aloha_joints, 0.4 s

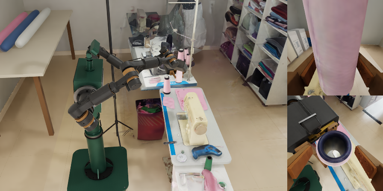R joints 37 92 127 45 -3 44 -40, 637 -1 451, 42 57 -71, 81 -58 0, 58. L joints -154 -111 91 -68 -63 82 51, 641 9 393, 7 -99 -10, -100 -7 0, 45. Camera 240 -1540 1310, 8 82 -56, 100 -10 0
[-2.687, -1.946, 1.587, -1.183, -1.099, 1.426, 0.890, 0.62, 0.643, 1.611, 2.223, 0.788, -0.059, 0.769, -0.697, 0.80]

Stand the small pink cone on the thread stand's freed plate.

[-2.687, -1.946, 1.587, -1.183, -1.099, 1.426, 0.890, 0.45, 0.686, 1.580, 2.226, 0.827, -0.059, 0.781, -0.695, 0.79]
